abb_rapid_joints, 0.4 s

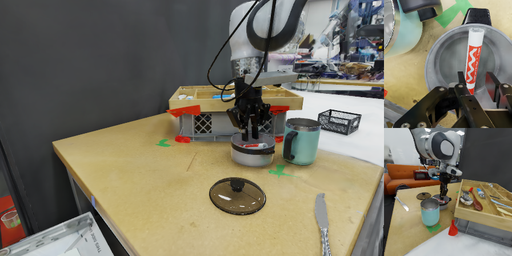R joints -16 33 17 -116 -9 140 31, 561 20 70, -13 6 -99, 45 89 0, 32. Camera 323 564 304, 61 -72 -34, -77 -64 -4
MoveAbsJ [-15.6,32.7,16.5,-116.3,-9.0,140.3,31.5], vmax, fine, tool0;
g_MoveTo 32.3;

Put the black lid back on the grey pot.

MoveAbsJ [-7.1,21.1,18.8,-126.1,-6.5,143.5,56.3], vmax, fine, tool0;
g_MoveTo 56.0;
